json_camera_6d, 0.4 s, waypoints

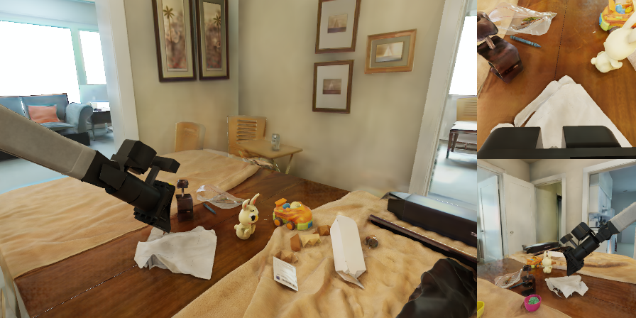R -180 176 689, 44 48 76, 82 12 -56, 0. Camera 437, 0 -96 -29
{"arm": {"position": [-0.180, 0.176, 0.689], "rotation": [0.360, -0.867, 0.344, 0.822, 0.120, -0.556], "gripper": 0.000}}

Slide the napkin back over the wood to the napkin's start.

{"arm": {"position": [-0.174, 0.108, 0.689], "rotation": [0.322, -0.912, 0.254, 0.829, 0.142, -0.541], "gripper": 0.017}}
